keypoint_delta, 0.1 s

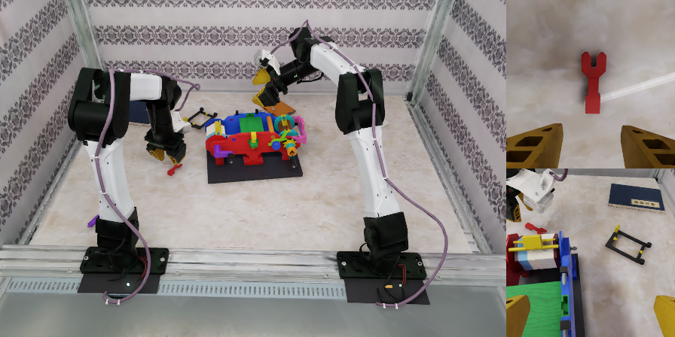R 10 635 1003, -86 52 3, 1 -3 100, 88. L -241 761 844, 1 100 1, 92 0 -39, 38. Camera 820, 0 69 73, 100 0 0

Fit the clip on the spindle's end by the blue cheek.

R500499501500501505500500496 L501502501496499503504499499
